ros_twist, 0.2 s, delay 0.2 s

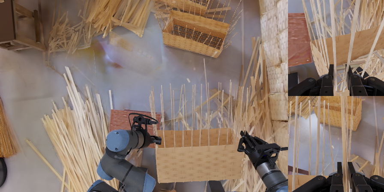R 494 -269 255, 57 30 -77, 21 -95 -22, 11. L 421 123 273, -10 -37 -92, 2 -93 37, 20. Camera 633 25 1263, -2 18 -98, 10 -98 -18

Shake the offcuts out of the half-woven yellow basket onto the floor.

right_twist: {linear: {x: 0.023, y: -0.173, z: -0.211}, angular: {x: -0.13, y: 0.70, z: -0.03}}
right_gripper: {position: 0.000}
left_twist: {linear: {x: 0.051, y: -0.170, z: -0.212}, angular: {x: -0.14, y: 0.70, z: -0.02}}
left_gripper: {position: 0.000}
